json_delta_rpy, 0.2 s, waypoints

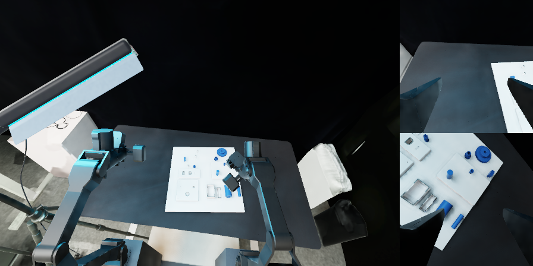R 335 -222 188, 47 9 -88, 63 -73 27, 75. L 352 253 288, 78 1 -63, 2 -100 0, 86. Camera -44 -67 861, 66 4 -75, 7 -100 1

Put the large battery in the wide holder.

{"right": {"position": {"x": -1.7, "y": 1.9, "z": -11.7}, "rotation": {"roll": -2.0, "pitch": 2.0, "yaw": 4.4}, "grip": 0.89}, "left": {"position": {"x": 0.1, "y": 0.2, "z": 0.2}}}
